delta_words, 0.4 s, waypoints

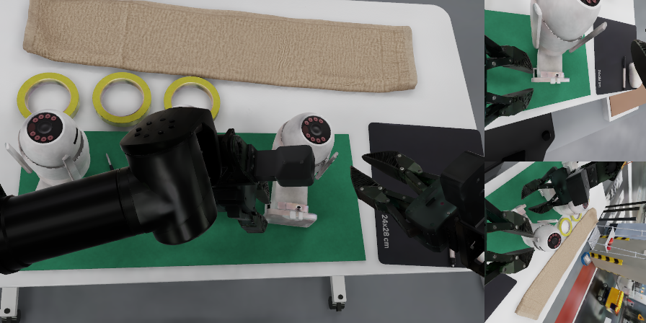R 270 642 247, -45 61 66, 75 -15 65, 23. L 148 786 212, 46 88 -5, -8 -2 -100, 33. Camera 851, 13 93 35, 99 -14 0

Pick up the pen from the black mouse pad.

R right 103 down 9 near 52 tipaway 9 ccw 22 tipright 13 close 1 L left 80 up 80 near 47 tipaway 1 cw 1 open 1
